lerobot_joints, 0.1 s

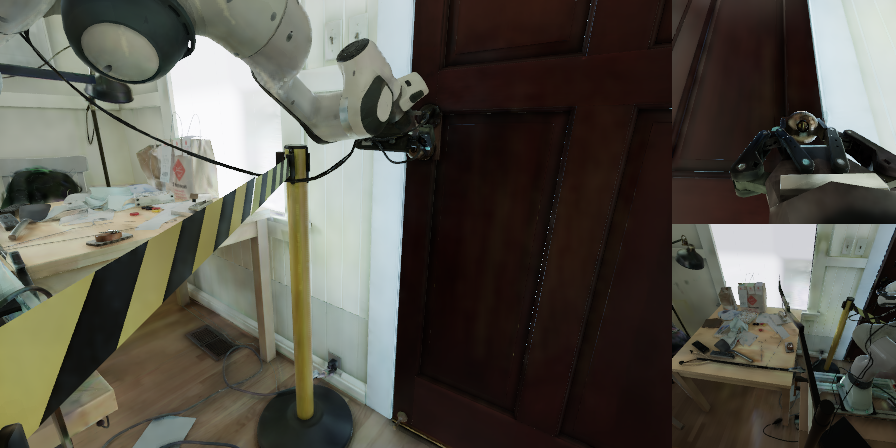R joints -63 67 54 -74 -64 170 10, 830 -354 267, 81 -8 -58, 10 100 0, 54. Camera -12 -705 325, 77 57 -28, 59 -81 -1
{"j1.pos": -63.2, "j2.pos": 67.2, "j3.pos": 53.6, "j4.pos": -74.4, "j5.pos": -63.7, "j6.pos": 169.6, "j7.pos": 9.7, "grip.pos": 62}

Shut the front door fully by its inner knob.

{"j1.pos": -59.0, "j2.pos": 70.7, "j3.pos": 53.5, "j4.pos": -67.6, "j5.pos": -63.3, "j6.pos": 169.2, "j7.pos": 8.4, "grip.pos": 16}
